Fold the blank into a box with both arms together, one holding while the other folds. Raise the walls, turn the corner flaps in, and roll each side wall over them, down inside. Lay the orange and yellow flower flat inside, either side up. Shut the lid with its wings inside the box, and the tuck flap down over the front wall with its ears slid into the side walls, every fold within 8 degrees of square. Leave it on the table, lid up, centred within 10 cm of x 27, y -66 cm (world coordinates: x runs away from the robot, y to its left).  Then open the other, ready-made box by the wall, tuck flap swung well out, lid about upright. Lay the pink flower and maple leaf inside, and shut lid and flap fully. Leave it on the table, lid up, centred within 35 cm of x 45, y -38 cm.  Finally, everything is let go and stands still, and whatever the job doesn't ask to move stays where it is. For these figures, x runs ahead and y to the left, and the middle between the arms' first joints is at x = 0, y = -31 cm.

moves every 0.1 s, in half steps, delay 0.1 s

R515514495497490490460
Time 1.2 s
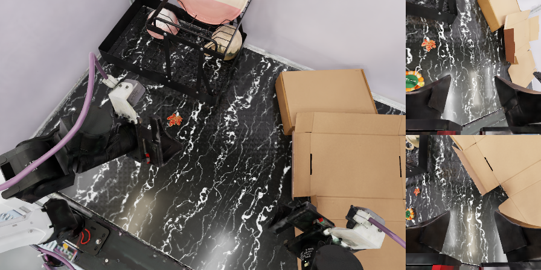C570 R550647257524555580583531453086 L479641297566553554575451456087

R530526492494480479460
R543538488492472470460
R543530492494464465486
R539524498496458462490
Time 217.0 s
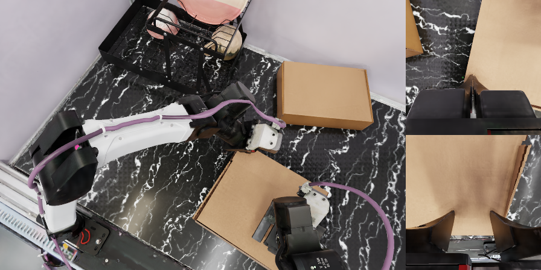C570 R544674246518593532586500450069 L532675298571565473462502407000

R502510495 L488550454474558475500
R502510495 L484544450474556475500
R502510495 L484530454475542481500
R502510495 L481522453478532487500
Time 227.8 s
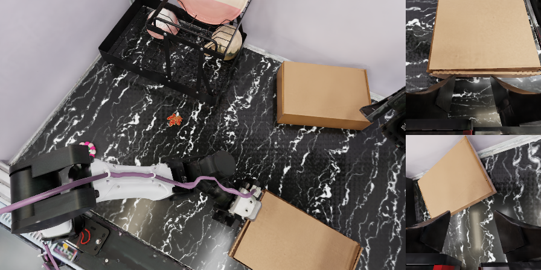C570 R612658319513563577577542453085 L533681257578543454449499414070

R530514565516496501500 L582512477498486501500
R527512563515496499500 L580512480500486500500
R527522563513496500500 L581514475499488503500
R523526560512498501500 L577518475499488503500
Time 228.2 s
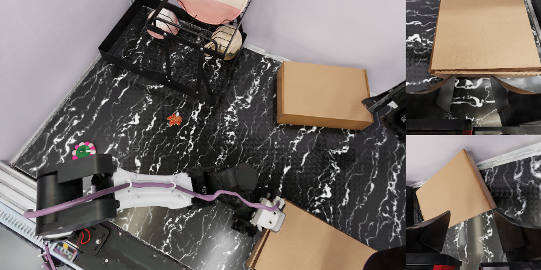C570 R617664327513561578577544453085 L544680252579542455450500413070

R521520561511496499500 L573518477500488504500
R514514547509496500500 L564522479498486505500
R506508530507496501500 L552524483499488507500
R500502518 L544526489498488505500
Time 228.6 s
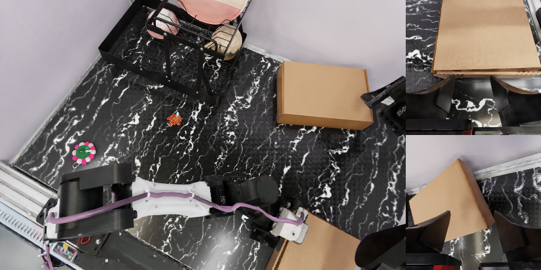C570 R621669333514559580577544454085 L553679247579542456451501413070

R498492514505496502500 L533526495498488505500
R499490516507496501500 L527526496498488505500
R498492514505498502500 L525524496498490505500
R497498513 L527522496500490504500
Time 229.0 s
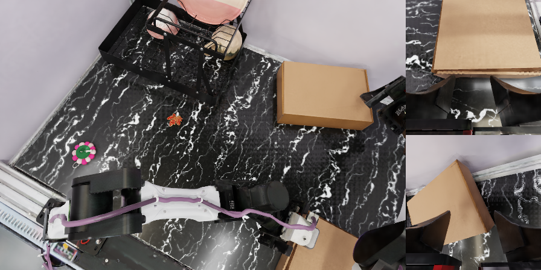C570 R622670334514559580577544454085 L557680246579543457452500412070

R497498513 L527522496500492504500
R499498512 L524524495500492504500
R499498512 L524524495499492503500
R499494512505496502500 L521524496499490503500
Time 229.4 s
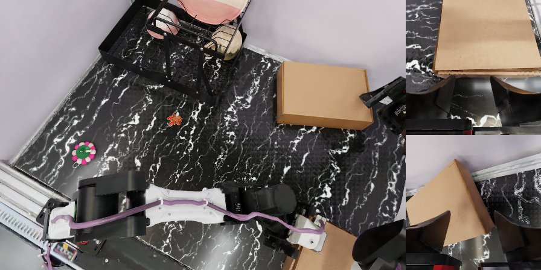C570 R622672335514559580577544454085 L560680244579543457453500412070

R498492510505496502500 L515524499499490503500
R497490508505496502500 L512524501499492503500
R496490509505496502500 L511522504499492503500
R494488510505496502500 L511520504499492503500
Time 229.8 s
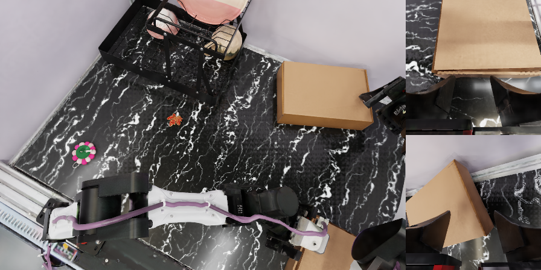C570 R622672335514559580577544454085 L561680244580543458453500412070

R494488510505496502500 L511520504499492503500
R495490507 L508520503499494503500
R496494504 L505512502
R499498503 L505500502
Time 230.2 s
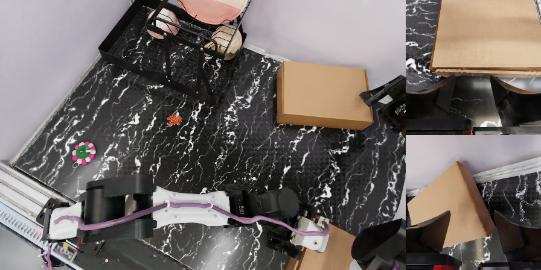C570 R622671336512558581577546456085 L562683244579545459455498411070

L505492502
L507488501
L504490500
L504490500
